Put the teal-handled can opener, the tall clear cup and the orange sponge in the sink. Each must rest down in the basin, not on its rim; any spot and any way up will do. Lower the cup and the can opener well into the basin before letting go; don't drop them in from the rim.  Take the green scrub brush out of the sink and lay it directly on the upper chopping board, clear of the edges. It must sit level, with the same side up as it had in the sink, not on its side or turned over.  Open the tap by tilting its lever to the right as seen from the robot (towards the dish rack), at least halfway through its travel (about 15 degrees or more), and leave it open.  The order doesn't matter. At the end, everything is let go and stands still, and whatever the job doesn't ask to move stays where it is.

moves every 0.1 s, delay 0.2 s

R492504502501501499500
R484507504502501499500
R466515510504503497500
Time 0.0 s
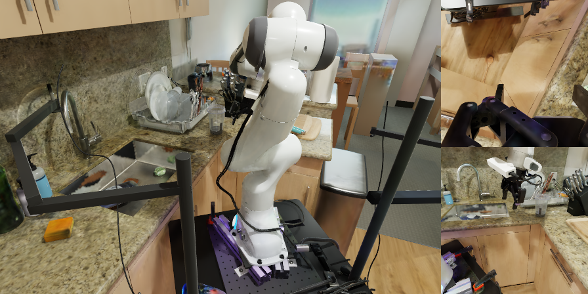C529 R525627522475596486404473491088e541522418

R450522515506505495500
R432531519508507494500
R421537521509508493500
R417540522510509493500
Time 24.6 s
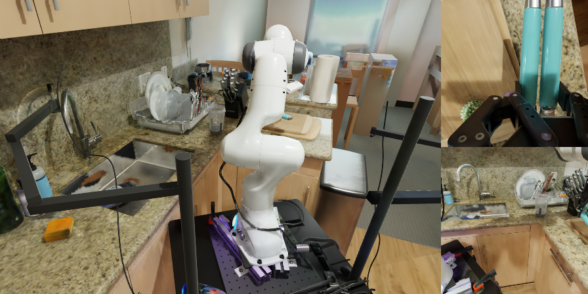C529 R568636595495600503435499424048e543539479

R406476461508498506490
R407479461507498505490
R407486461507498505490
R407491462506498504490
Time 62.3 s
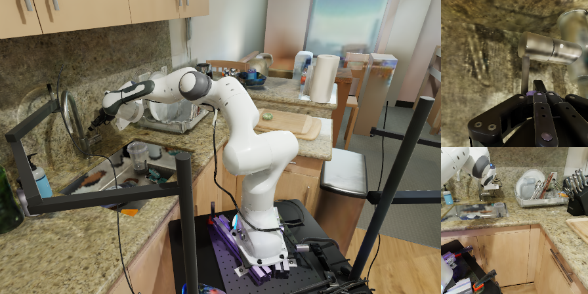C529 R339641550423564504492497400000e486575491

R505501521503501499500
R504502517503501499500
R503502513
R502502509
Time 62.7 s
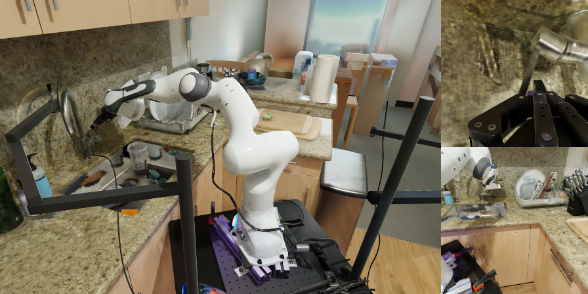C529 R340641554423564505492498400000e486576492

R501502506
R501502506
R501502506
R501502506
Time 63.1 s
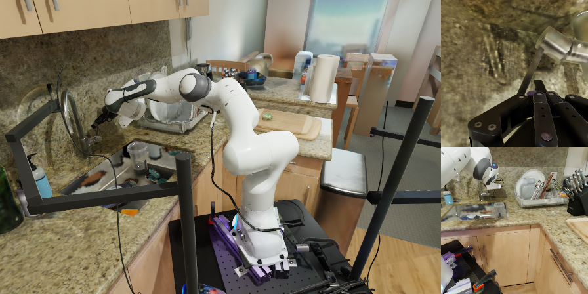C529 R341641555423564505492498400000e486577492

R501502506
R501502506
R501502506
R502502505
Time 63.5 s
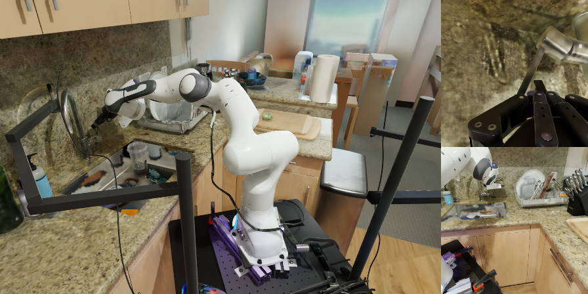C529 R340641555423564505493499400000e486577492

R508497503
R514491501
R528476498
R542461494
R556446490500501499540
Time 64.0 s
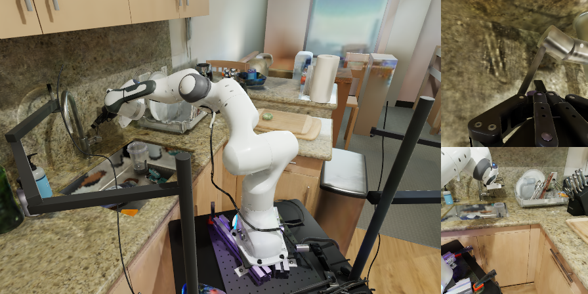C529 R340640555423564506493500400000e488575492

R564438484499501498540
R560442475498500498540
R553450467498499497540
R540468464498498496540
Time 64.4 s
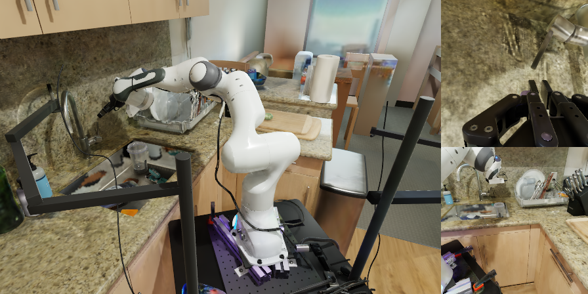C529 R354622561422562509489501401022e498564493

R529482465498497496540
R518494469498497497540
R511500472498498498539
R507502475498498498530
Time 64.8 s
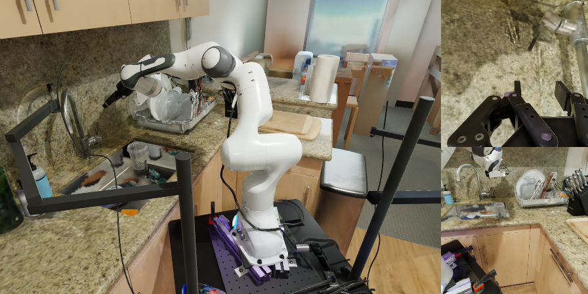C529 R362612559423563509489501401054e507553490

R505501477498498499520
R505499479498498499511
R505498479
R505499481
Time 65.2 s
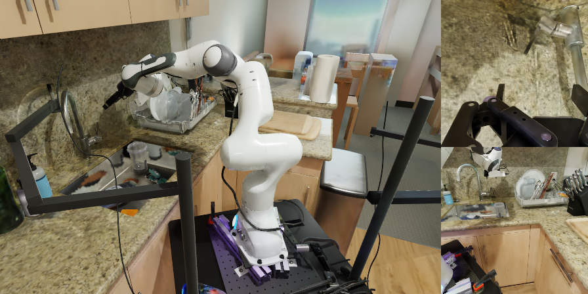C529 R363613557423564508490501401087e508552489

R504502485
R503504490
R502504495
R500503499
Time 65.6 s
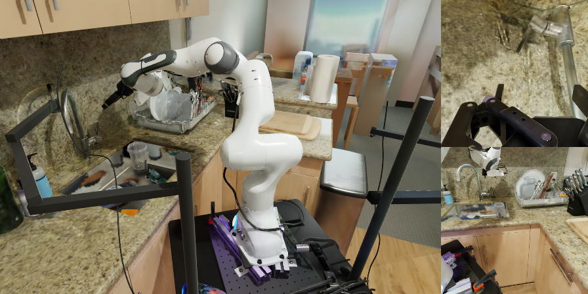C529 R364612553424564507491500400088e509549488

R499501502
R498499502
R497499502
R497499502
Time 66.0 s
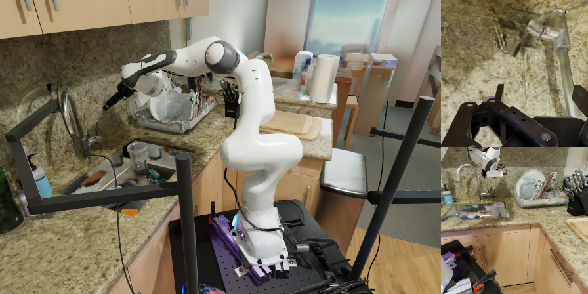C529 R365613552424565506492499400088e510548487

R497499502
R497499502
R497499502
R497499502
R497499501
R497500501
R497500501
R497501501
R498501500
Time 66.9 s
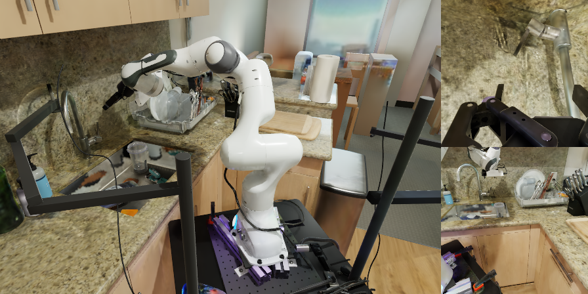C529 R365612552424565506491500400088e510548487

R498501500
hold
hold
hold
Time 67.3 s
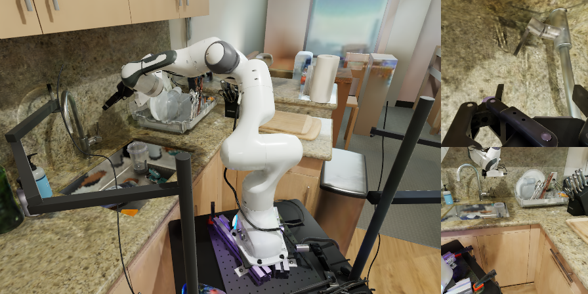C529 R365613552424564506492499400088e510549487

hold
hold
hold
hold
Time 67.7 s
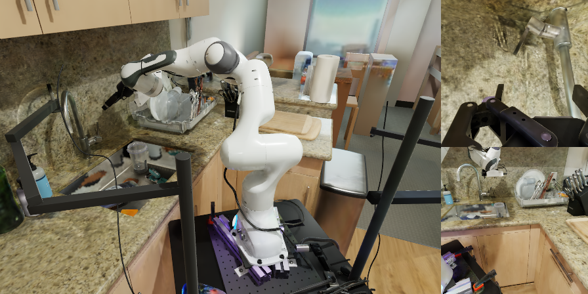C529 R364612552424564506492499400088e509549487

hold
hold
hold
hold
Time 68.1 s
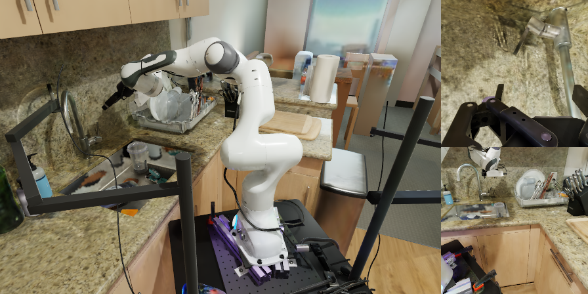C529 R364612552424564506492499400088e509549487

hold
hold
hold
hold
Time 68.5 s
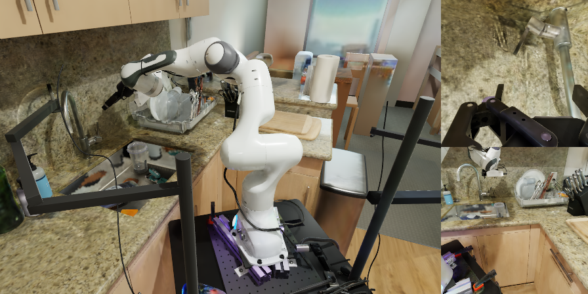C529 R364612552424564506492499400088e509549487

hold
hold
hold
hold
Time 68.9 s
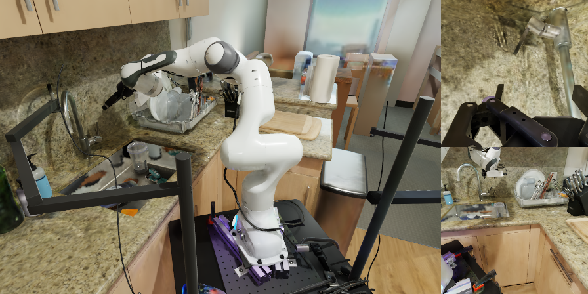C529 R364612552424564506492499400088e509549487

done
